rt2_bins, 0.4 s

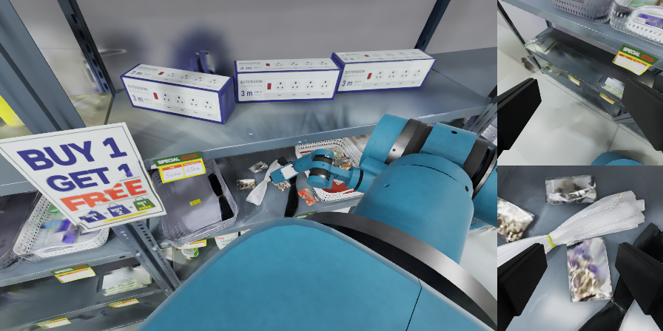R 373 -603 57, 56 -15 -81, -26 -97 0, 61. L 487 300 117, 78 0 -62, 0 -100 0, 72. Base. Head -49 46. Camera 40 -44 772, 46 -52 -72, -75 -66 0

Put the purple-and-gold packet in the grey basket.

0 128 127 125 130 133 134 44 128 128 128 128 128 128 0 128 128 128 128 128
